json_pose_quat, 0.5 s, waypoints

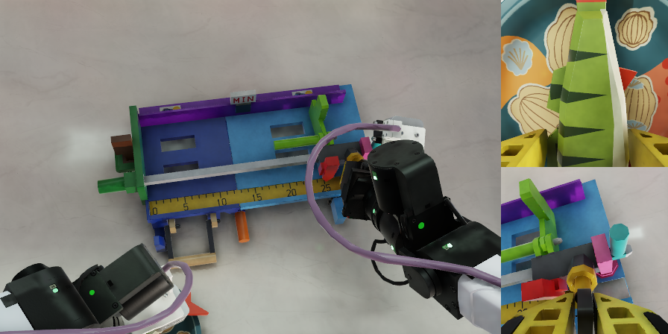R 327 -185 109, 72 11 -68, -4 -98 -20, 11. L 126 132 46, 5 -9 -99, -87 -48 0, 53. Camera 3 2 859, 40 -5 -91, -3 -100 4
{"right": {"position": [0.327, -0.185, 0.109], "rotation": [0.084, -0.915, 0.055, -0.390], "gripper": 0.011}, "left": {"position": [0.126, 0.132, 0.046], "rotation": [0.025, 0.860, -0.507, 0.046], "gripper": 0.053}}

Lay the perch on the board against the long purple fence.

{"right": {"gripper": 0.008}, "left": {"position": [0.146, 0.124, 0.106], "rotation": [0.032, 0.860, -0.507, 0.052], "gripper": 0.049}}
